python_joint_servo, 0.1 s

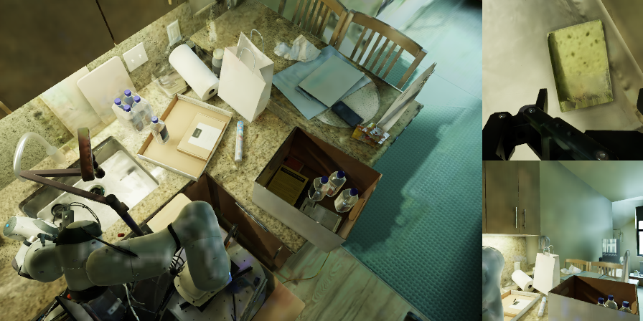R joints -33 -77 146 -75 35 124 -40, -304 538 65, 25 -18 -95, -54 -84 2, 89. Camera -88 -205 1489, 35 30 -89, 66 -75 1
arm.servo_j([-0.571, -1.342, 2.556, -1.305, 0.619, 2.164, -0.692])
arm.gripper.move(0.089)

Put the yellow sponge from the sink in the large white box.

arm.servo_j([-0.602, -1.478, 2.563, -1.193, 0.665, 2.183, -0.665])
